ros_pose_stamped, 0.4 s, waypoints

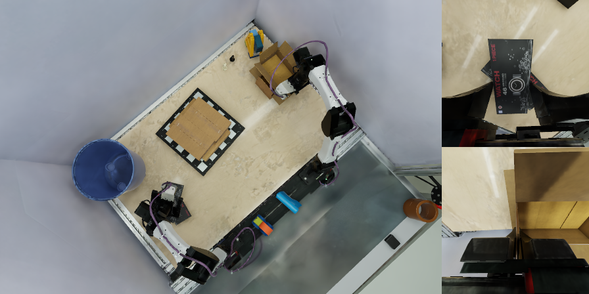R 363 -465 104, 1 18 -98, 100 -7 0, 2. L 342 347 42, 27 -41 -87, -82 -57 1, 86. Camera 276 84 1353, 8 -7 -99, -66 -75 0
right_pose: {position: {x: 0.3632, y: -0.4653, z: 0.1036}, orientation: {x: -0.728, y: -0.680, z: -0.063, w: 0.062}}
right_gripper: {position: 0.0021}
left_pose: {position: {x: 0.3420, y: 0.3473, z: 0.0421}, orientation: {x: 0.859, y: -0.447, z: 0.219, w: 0.122}}
left_gripper: {position: 0.0860}

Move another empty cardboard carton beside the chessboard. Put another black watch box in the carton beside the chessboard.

right_pose: {position: {x: 0.3597, y: -0.4633, z: 0.1104}, orientation: {x: -0.728, y: -0.680, z: -0.061, w: 0.066}}
right_gripper: {position: 0.0000}
left_pose: {position: {x: 0.3425, y: 0.3469, z: 0.0438}, orientation: {x: 0.858, y: -0.446, z: 0.220, w: 0.126}}
left_gripper: {position: 0.0782}
